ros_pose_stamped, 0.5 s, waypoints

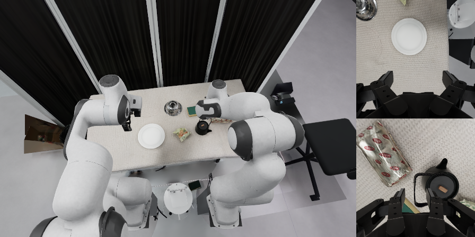R 489 -197 116, 4 -2 -100, -86 50 -5, 38. L 337 250 315, 3 -2 -100, -100 -2 -3, 85. Camera -108 32 1157, 48 -2 -88, -1 -100 2
right_pose: {position: {x: 0.4895, y: -0.1971, z: 0.1157}, orientation: {x: -0.499, y: 0.866, z: -0.019, w: 0.014}}
right_gripper: {position: 0.0383}
left_pose: {position: {x: 0.3368, y: 0.2503, z: 0.3148}, orientation: {x: -0.715, y: 0.699, z: -0.017, w: 0.003}}
left_gripper: {position: 0.0850}

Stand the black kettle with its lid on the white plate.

right_pose: {position: {x: 0.4959, y: -0.1942, z: 0.0821}, orientation: {x: -0.501, y: 0.863, z: -0.059, w: 0.035}}
right_gripper: {position: 0.0311}
